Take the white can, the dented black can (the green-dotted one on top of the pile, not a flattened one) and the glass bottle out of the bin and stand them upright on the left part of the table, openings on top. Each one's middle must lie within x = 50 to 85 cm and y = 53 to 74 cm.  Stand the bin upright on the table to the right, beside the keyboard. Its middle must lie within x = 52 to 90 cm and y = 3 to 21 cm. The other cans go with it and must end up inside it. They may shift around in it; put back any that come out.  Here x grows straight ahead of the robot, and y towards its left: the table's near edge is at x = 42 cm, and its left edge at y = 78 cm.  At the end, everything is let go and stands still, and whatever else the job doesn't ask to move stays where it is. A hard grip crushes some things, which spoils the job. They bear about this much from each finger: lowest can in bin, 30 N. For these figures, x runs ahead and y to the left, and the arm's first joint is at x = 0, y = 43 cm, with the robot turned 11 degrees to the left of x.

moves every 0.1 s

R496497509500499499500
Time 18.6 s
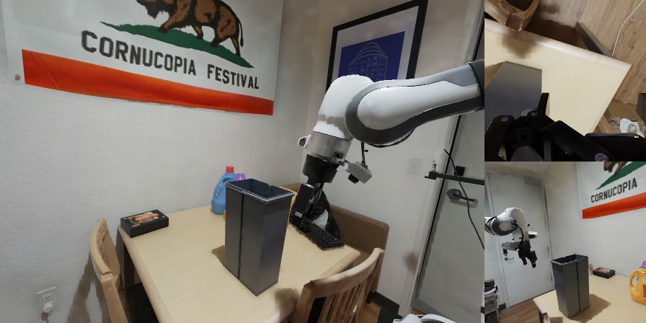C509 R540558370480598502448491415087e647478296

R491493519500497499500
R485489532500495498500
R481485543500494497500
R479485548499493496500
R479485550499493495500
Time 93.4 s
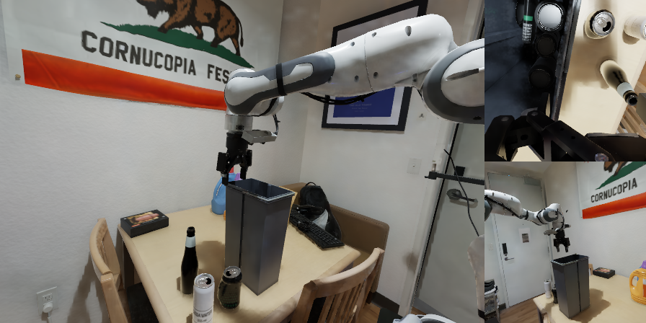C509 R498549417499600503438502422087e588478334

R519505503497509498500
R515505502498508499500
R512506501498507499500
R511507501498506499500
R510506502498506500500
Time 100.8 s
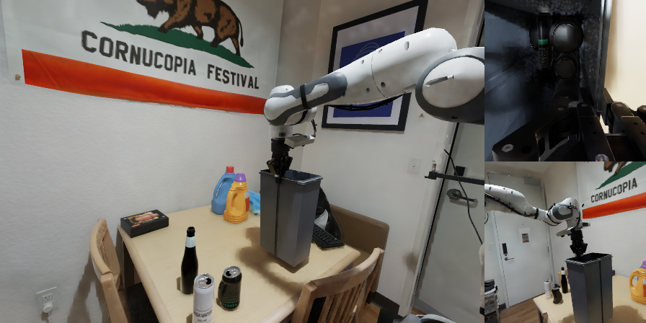C509 R541552448509599506426511433015e596477340

R526505524499499504490
R527505527500499504490
R526504529500499504490
R523503529500498504490
R520506527500498503490
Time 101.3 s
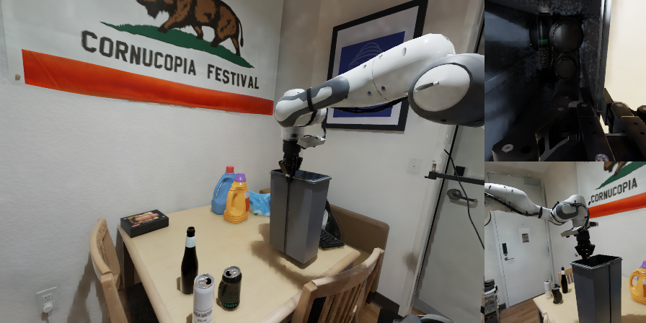C509 R555552456508600505426509433015e598478343

R515508524501499503490
R510509520501499503490
R505512516501499503490
R502512513501499503490
R501512511501499503490
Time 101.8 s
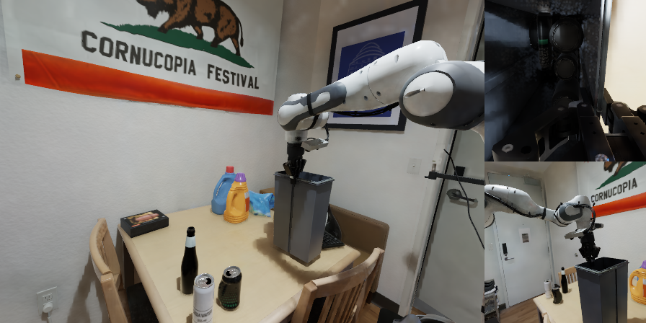C509 R559555461508600505426509433015e597479346

R499509509501499504490
R499510507501499504490
R499510506501499504490
R499512505501499504490
R499513504500499504490
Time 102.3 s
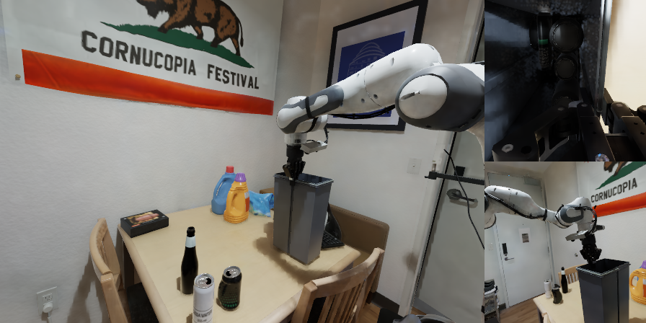C509 R559558462508600505426510433015e596480347

R500511503500499504490
R500509503500499504490
R500507503501499504490
R500505503501499504490
R499505502501499504490
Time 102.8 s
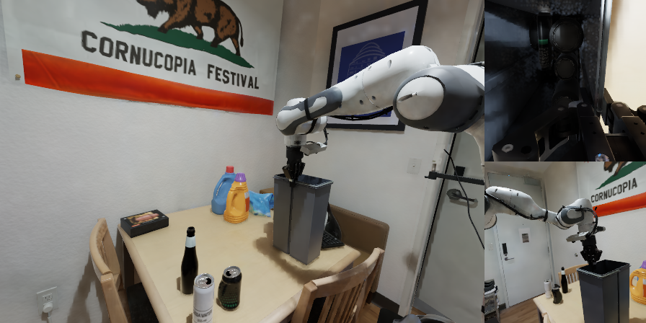C509 R559559463508600505427509433015e596480347

R500505502501499504490
R500505501500500503490
R500503499
R499502497
R497502497
